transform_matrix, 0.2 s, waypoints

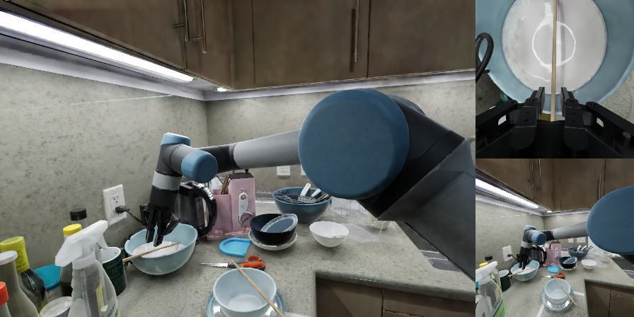R 835 306 127, 12 26 -96, -84 -49 -24, 22. Camera 181 471 441, 80 -58 -15, -59 -81 -4
matrix: 0.532 -0.838 0.123 0.835 -0.831 -0.490 0.263 0.306 -0.160 -0.242 -0.957 0.127; gripper: 0.022

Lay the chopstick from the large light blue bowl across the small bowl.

matrix: 0.531 -0.838 0.124 0.838 -0.832 -0.489 0.262 0.313 -0.159 -0.242 -0.957 0.098
